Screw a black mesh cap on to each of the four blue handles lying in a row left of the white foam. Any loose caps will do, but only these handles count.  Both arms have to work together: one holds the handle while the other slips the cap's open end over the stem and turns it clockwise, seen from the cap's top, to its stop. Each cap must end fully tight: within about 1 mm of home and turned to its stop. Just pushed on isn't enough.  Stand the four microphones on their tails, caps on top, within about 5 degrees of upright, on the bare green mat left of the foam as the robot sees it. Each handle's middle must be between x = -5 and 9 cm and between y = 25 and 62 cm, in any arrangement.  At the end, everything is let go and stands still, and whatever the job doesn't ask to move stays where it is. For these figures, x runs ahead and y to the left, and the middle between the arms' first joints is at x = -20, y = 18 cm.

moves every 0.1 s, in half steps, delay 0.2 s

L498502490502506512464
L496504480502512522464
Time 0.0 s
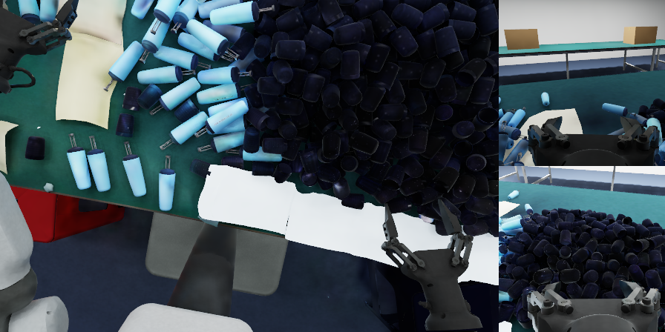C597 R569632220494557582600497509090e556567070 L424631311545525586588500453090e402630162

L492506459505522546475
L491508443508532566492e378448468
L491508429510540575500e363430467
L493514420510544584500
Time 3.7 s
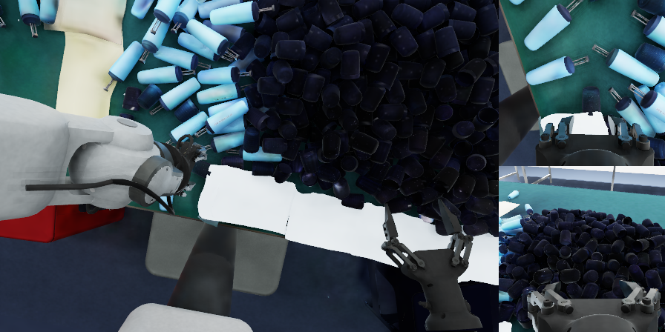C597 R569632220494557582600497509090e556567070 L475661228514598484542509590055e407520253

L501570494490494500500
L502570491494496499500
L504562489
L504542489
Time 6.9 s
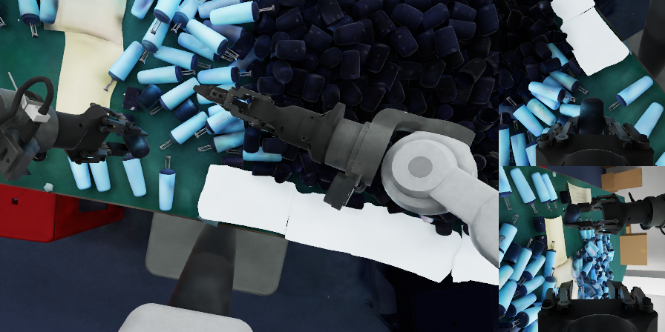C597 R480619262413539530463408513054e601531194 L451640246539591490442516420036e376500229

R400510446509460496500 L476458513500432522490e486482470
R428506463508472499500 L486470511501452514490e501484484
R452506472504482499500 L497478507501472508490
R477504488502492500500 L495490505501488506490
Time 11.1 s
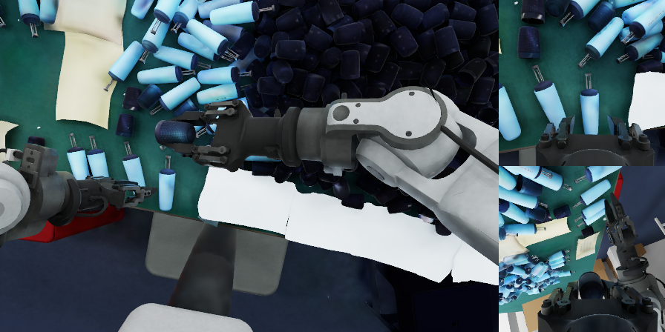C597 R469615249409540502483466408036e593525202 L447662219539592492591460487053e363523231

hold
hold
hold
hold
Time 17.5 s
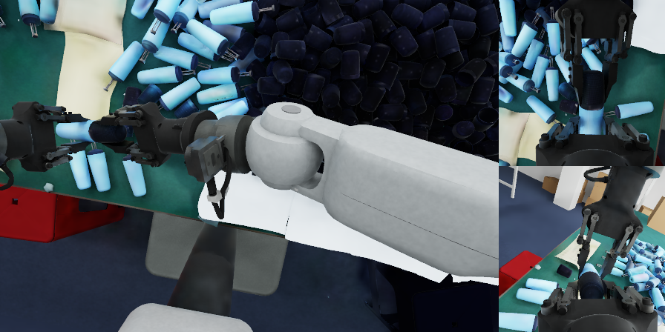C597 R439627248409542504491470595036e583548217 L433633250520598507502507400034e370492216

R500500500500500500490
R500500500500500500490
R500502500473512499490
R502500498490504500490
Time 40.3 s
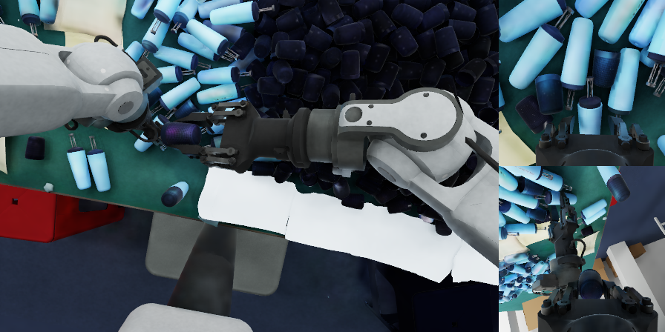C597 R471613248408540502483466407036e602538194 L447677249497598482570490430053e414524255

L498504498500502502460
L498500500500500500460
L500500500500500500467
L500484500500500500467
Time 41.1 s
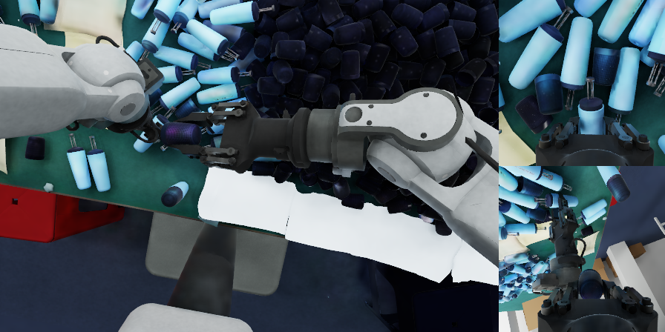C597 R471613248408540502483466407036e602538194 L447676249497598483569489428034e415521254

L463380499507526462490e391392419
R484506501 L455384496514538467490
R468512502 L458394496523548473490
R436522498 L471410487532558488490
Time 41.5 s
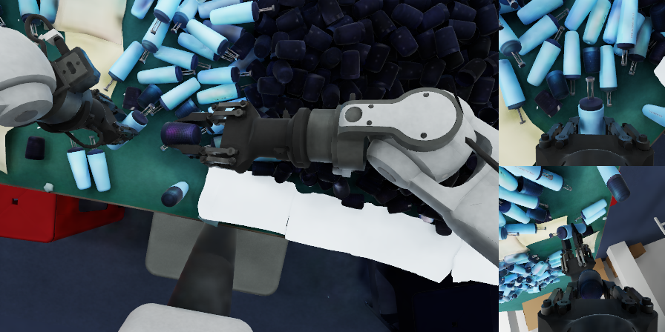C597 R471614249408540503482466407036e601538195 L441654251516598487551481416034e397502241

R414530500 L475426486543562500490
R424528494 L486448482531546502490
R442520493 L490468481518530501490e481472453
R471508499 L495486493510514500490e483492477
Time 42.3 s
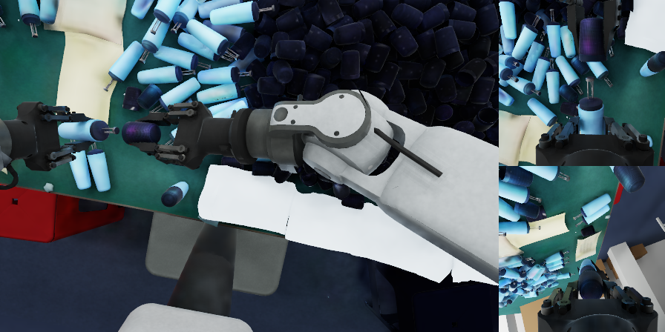C597 R455621249409540503483466407036e593543207 L434634250521597509501508400034e384484219

R496496501
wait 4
R485504505500496498490
R471506508499494494490
R450516503499496494490
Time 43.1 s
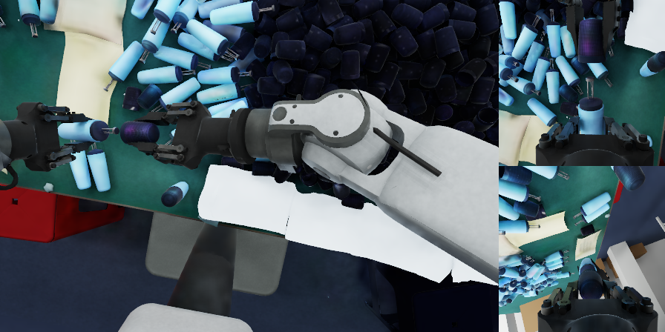C597 R454620249408540502483466407036e593543207 L434634250521597509501508400034e384484219

R437522502
R446524494
R458520494
R473514499
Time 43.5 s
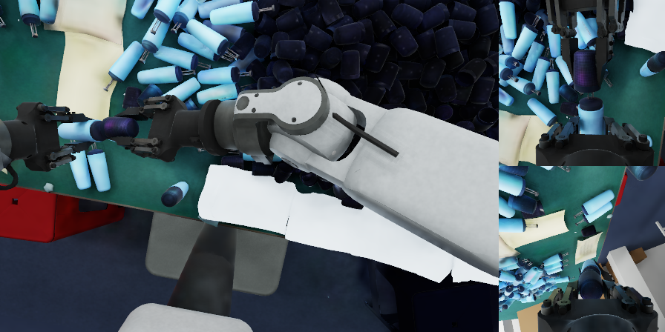C597 R445624250410543500484466407036e585544215 L434634250521597509501509400034e384484219

R482510499
R492504501459520500490
R496502501418540499490
R500500502407546501490 L506498499
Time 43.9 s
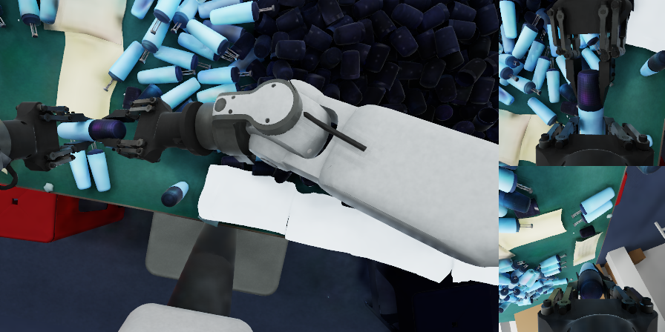C597 R440626250410543500481460410036e581547218 L433634250521597509501509400034e384484219

R500500502407546501490 L506498499
R500500502409544501490 L506498499
R500500500409544501490 L506498499
R500500500409546501490 L506498497
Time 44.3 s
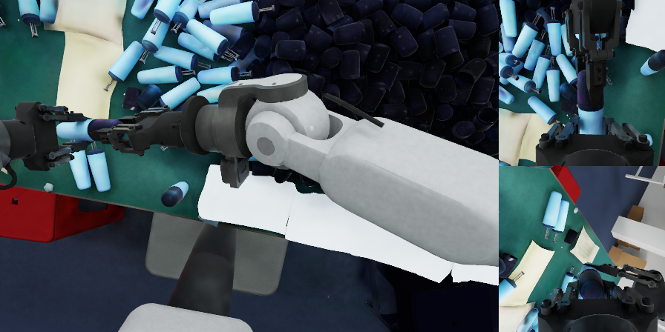C597 R439627250410543500461418458036e583551217 L433634250520598509502509400034e384484219

R500500498409546501490 L506498497
R500500498408544499490 L506500497
R500502498408544499490 L506500497
R500500500500500500490 L506500497
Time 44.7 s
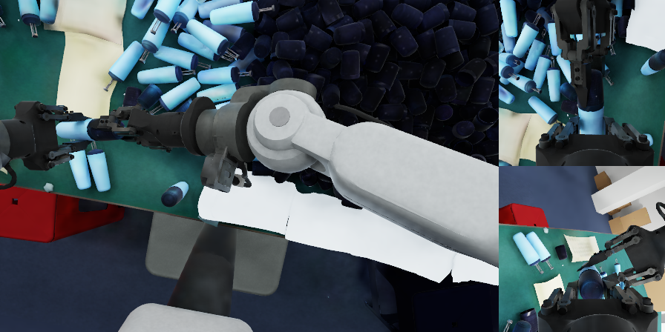C597 R440627250410543501462419544036e584553215 L433634250520597509502509400034e384484218

R500500500500500500490 L504500497
R500500500475512499490 L504500497
R500500500492504500490
hold
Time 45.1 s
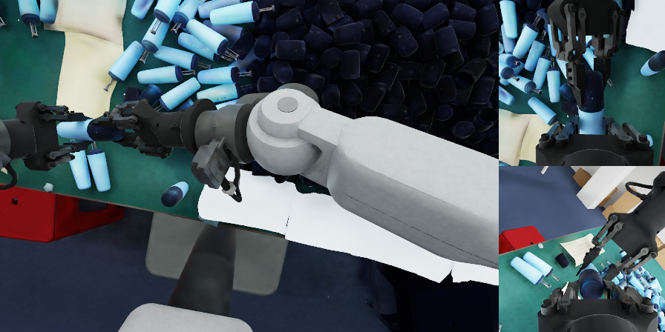C597 R440627249410544501468433567036e584553215 L433634250521597509501509400034e384484219

hold
R500500500490504500490
R500500500480510500490
R500500500500500500490
R500500500500500500490
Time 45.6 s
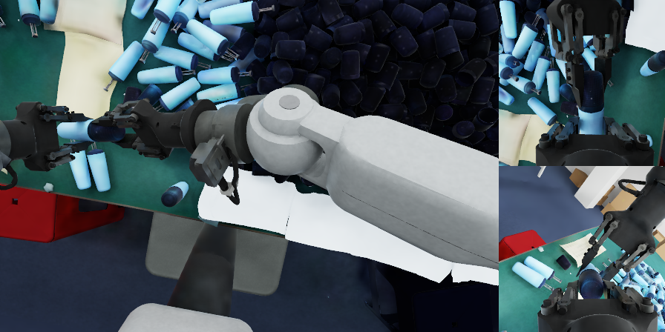C597 R440627249410544501469437571036e584553215 L433634250521597509501509400034e384484219

R500500500494504499490
R502500500
R504498499
hold
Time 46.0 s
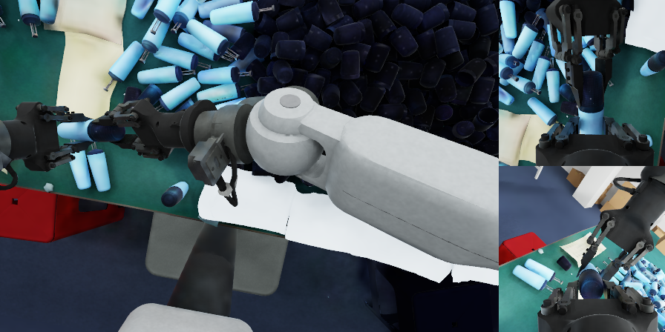C597 R440627249410544501471440574036e584553215 L433634250521597509501509400034e384484219

hold
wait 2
R500500500500500500518
R500500500500500500518
R500500500500500500515
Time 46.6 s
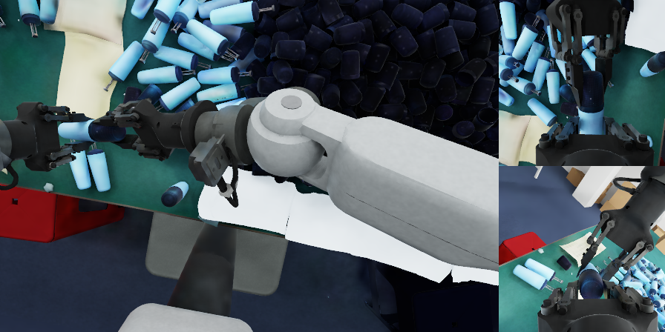C597 R440627249410545501471440574037e585553215 L434634250521597509501509400034e384484219

R500500500500498500505 L494500503
L494500503
L494500503
L496500503
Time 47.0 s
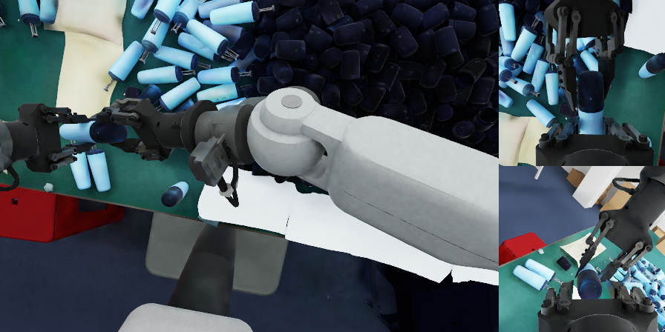C597 R440627249410544501471440574052e585553215 L434634250522597508501508400034e384484219

R518492499
R536482499
R564472502513496502500 L504510497500498492490
R580466501523492502500 L509520492499494482490
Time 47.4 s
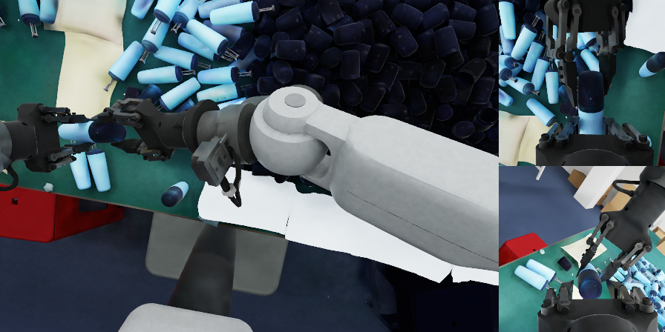C597 R441626249410544500470440574053e585552215 L434634250521597508501508400034e384484219

R572476505549482501500 L514542475495486462490
R556484504572470503500 L519558470496480446490
R544488498578466502500 L515570459493474440490e370634478
R541490500580468503500 L517570460493474440490e377654464
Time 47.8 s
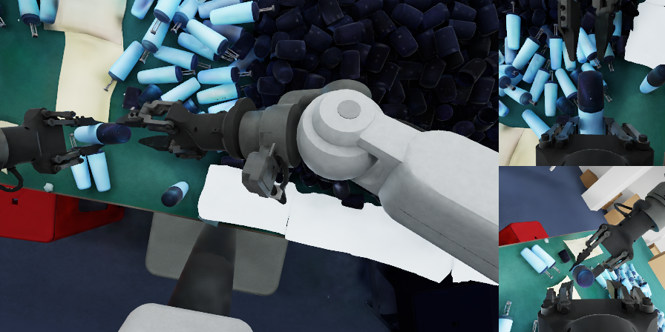C597 R455620249410543501463421549053e595548205 L438639248541591510508507401034e371494217

R528490499560476503500 L516560456501466449490
R522496498537484501500 L514550455508458458490
R509496496519492503500 L521536437514452465490
R504500499 L520526431517446472490
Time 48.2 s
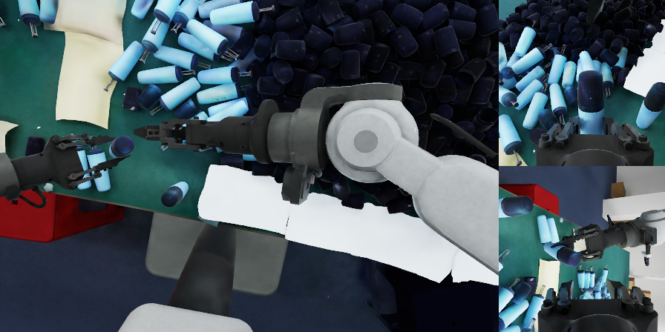C597 R461619249409541503459409500053e600550198 L441651242569570520527501404034e350519211

Re497486505 L525520426517446472490
Re496480509 L522522435517446470490
L511536453515460473490
L505548471516476479490
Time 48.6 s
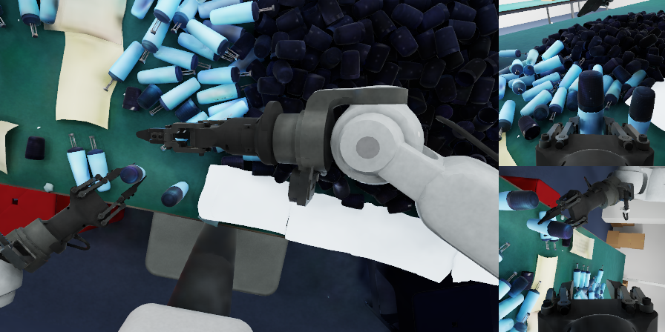C597 R462618249408540503460409492053e600550197 L445656230568548555560505420034e337550185

L496546491514488489490
L495540497507496495490
L496522503
Re494480509 L498514500
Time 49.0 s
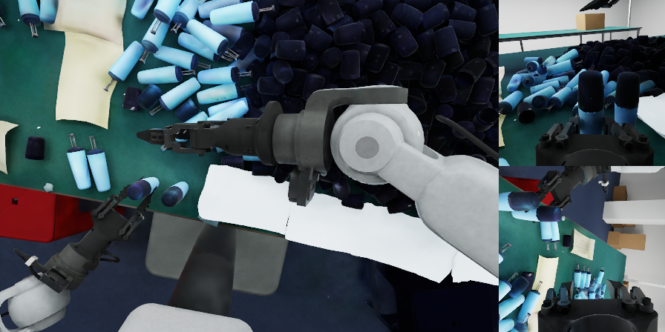C597 R462618248408540503460409491053e600549198 L448664223562529573576502435034e342574154

Re494482509 L500504500
hold
hold
hold
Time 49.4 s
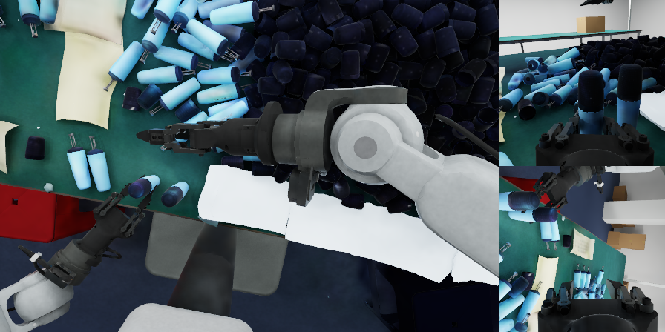C597 R462618248408540503460409491053e599547199 L447667224562528573576503435034e343577153

hold
L502502500500500500521
L502502500500500500521
L500500500500500500518
L500498500500500500506
hold
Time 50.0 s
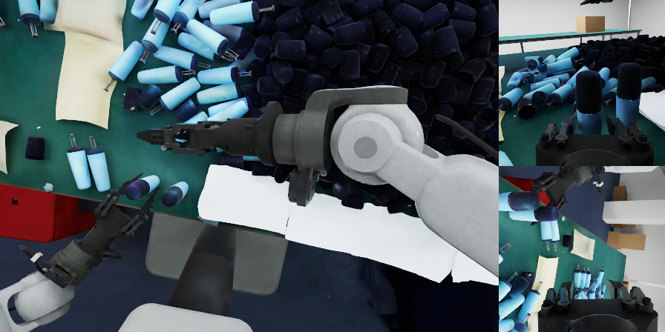C597 R462618248408540503460409491053e599546199 L447667223562528573576503435050e343577153

hold
hold
L492494491
L485490485
L471484475493500503500
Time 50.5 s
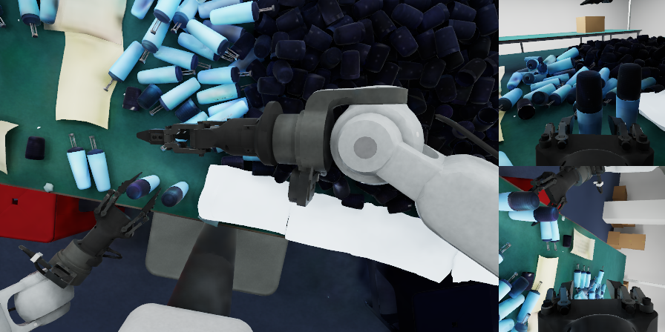C597 R462618248408540503460409491053e599546199 L447667223562528573576503435054e343576154

L458480471485502507500
L453484487468508516500
L450490503453510523500
L459486522448514526500e536340776
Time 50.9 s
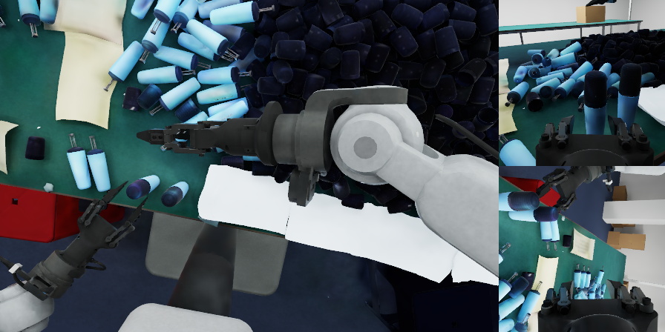C597 R462618248408540503460409491053e599546199 L439665219561538570575500434054e340563165

L461492522440516530500
L464492525440516530500
L453494529439514534500e631334620
L466492557445502531500e596374553
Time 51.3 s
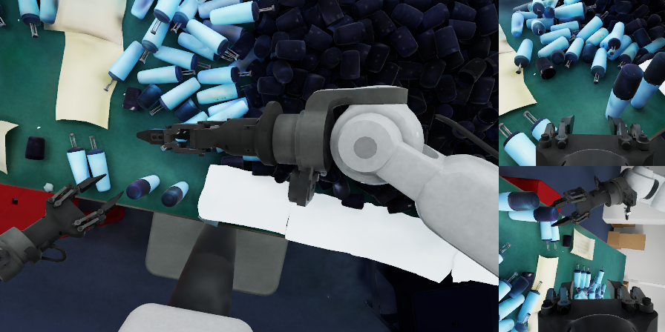C597 R462618248408540503460409491053e599546199 L427665222553573542572487432054e348532212

L487488590454488527500e569420530
L520490618470472522500
L542492635477460521500
L550494627481460518500
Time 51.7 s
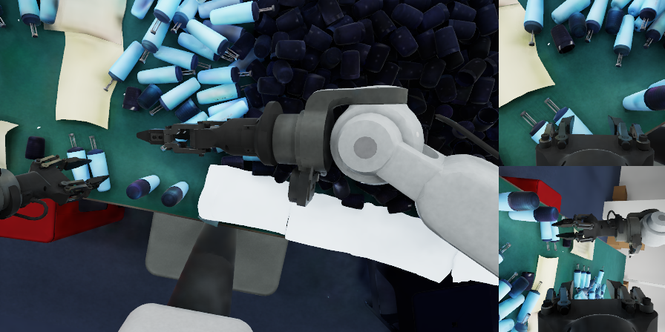C597 R462618248408540503460409491053e599546199 L421665232534594509579477444054e368511229

L548496625483462517500e550522550
L534498591488472512500e535522536
L525498569495482507500
L508500529497492505500
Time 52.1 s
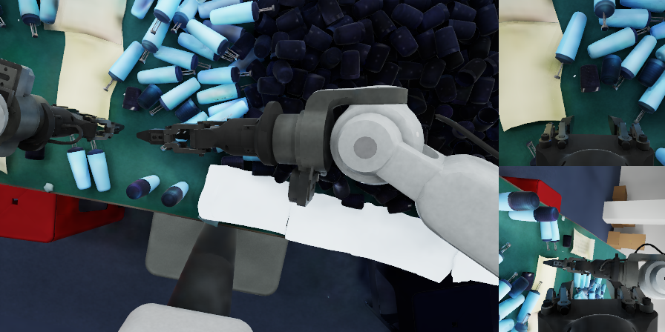C597 R462618248408540503460409491053e599546199 L430664255519598501595482473054e377512237

L503500516
hold
hold
hold
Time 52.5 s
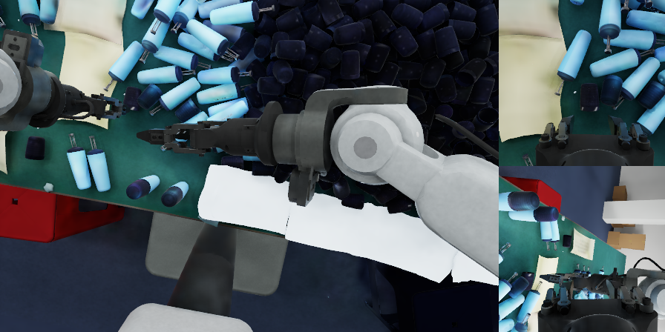C597 R462618248408540503460409491053e599546199 L432663261516599500596484478054e382513241

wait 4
L502512498509498504500
L501524496518496511500
L509544482523498514500
L511558484527498515500e521562535
Re495486507 L509560484514500510500e509570527
Re494482509 L510556490
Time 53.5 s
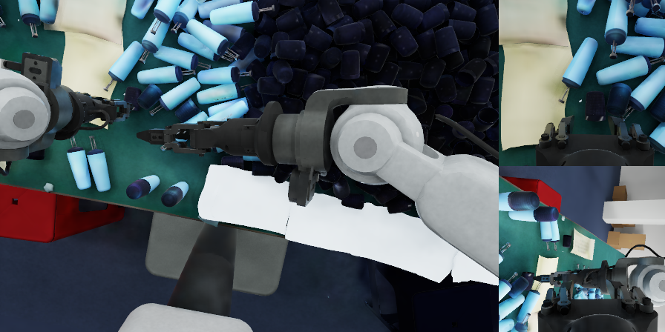C597 R462618248408540503460409491053e599546199 L432670263507598517598497480054e385517244

L504536509
L501522508
L501508506502500500460e489516498
L500502502502500500460e485512495
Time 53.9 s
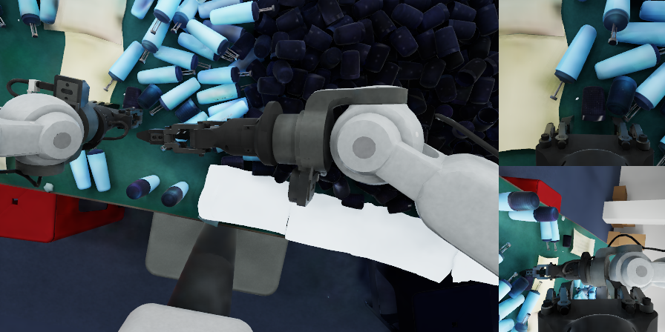C597 R462618248408540503460409491053e599544200 L433679261504598520598500480054e387527248

L502500498500498500460
Re493484507 L502500498500500500465
Re494482509 L502488498500500500465
L502476498500500500465
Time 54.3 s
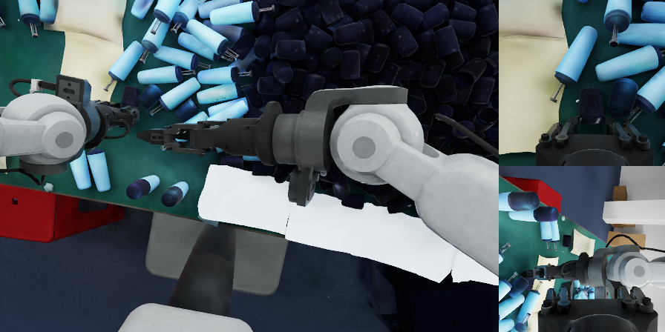C597 R462618248408540503460409491053e599544200 L433680262504598521598501480036e385529248

L504448497504512497490e465466474
L505428493505524495490e452450460
L511416482510544488490
L516408477517564484490
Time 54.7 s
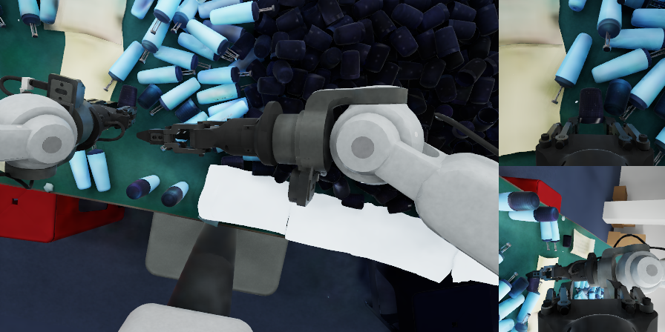C597 R462618248408540503460409491053e598542201 L434675262505597522597500476036e383526246

L512410465519572484490
Re493486507 L513410463519578482490
R492502501e488486514 L511410463519580482490
R484506501 L511410470521580484490e452448407
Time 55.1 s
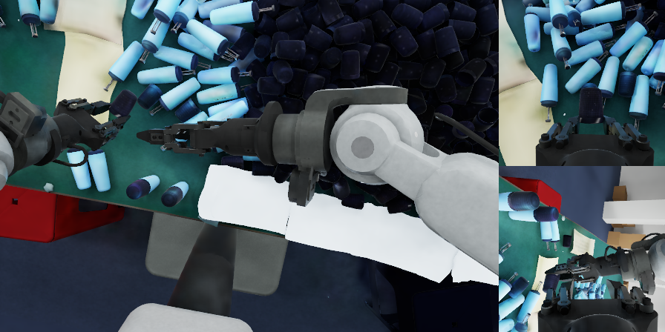C597 R462618248408540503460409491053e598542201 L438654258530592525571496429036e371509231

R474508501 L510416476521574484490e460464416
R470512502 L511422482519566482490
R469510500 L504446491514546489490
R474508501 L500468498509526494490
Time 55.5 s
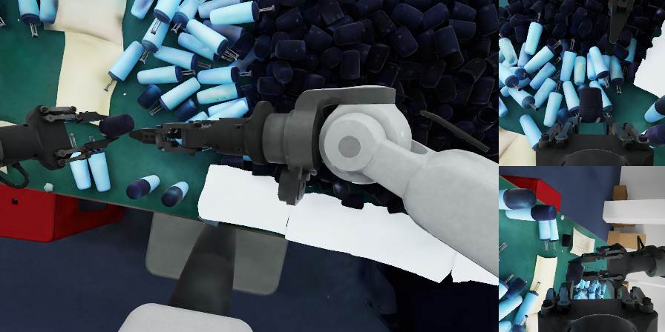C597 R459619249408540503460409491053e595541204 L441637250554583512518503402036e363499215

R486504501 L500484498504512497490
R496502501 L499496504
hold
hold
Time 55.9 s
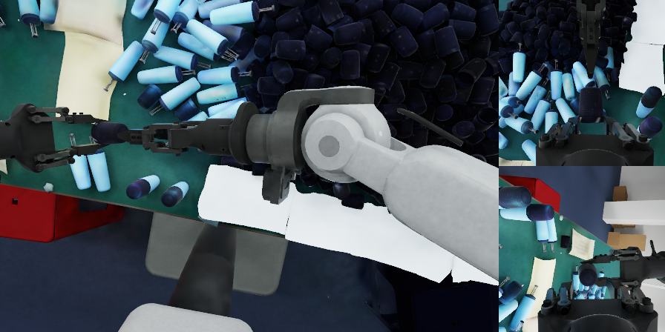C597 R454620248408540503460409491053e593542207 L442631249559580507501508400036e363496210

hold
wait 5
R486508501
R473516499
R450526495
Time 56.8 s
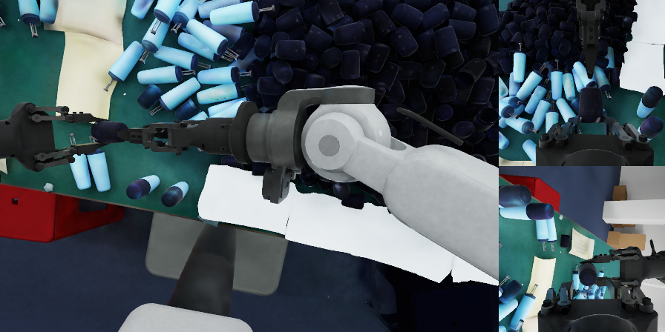C597 R454621249408540503460409491053e592542208 L442631250559580507501508400036e363496210

R432530497
R442522493
R458514494
R480506500500498500460
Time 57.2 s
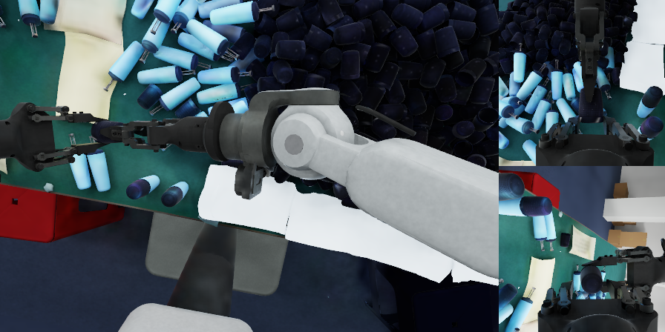C597 R445626249408540504460409492053e586546214 L442631250559580507501508400036e363496210

R492502500500498500460
R500498500500500500460
R500500500500500500465
R500500500500500500465 L500500498500500500518
